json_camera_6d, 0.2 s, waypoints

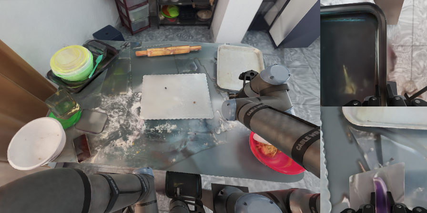R 417 -24 769, 8 28 96, 99 10 -11, 19. L 81 449 684, 6 31 95, -8 95 -30, 12. Camera 773, -5 -47 -88
{"right": {"position": [0.417, -0.024, 0.769], "rotation": [0.127, -0.955, 0.267, 0.989, 0.099, -0.114], "gripper": 0.019}, "left": {"position": [0.081, 0.449, 0.684], "rotation": [0.994, 0.061, -0.086, -0.084, 0.949, -0.304], "gripper": 0.012}}

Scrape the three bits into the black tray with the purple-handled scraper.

{"right": {"position": [0.409, -0.008, 0.773], "rotation": [0.208, -0.914, 0.349, 0.977, 0.181, -0.111], "gripper": 0.000}, "left": {"position": [0.081, 0.449, 0.684], "rotation": [0.994, 0.062, -0.086, -0.086, 0.949, -0.305], "gripper": 0.000}}
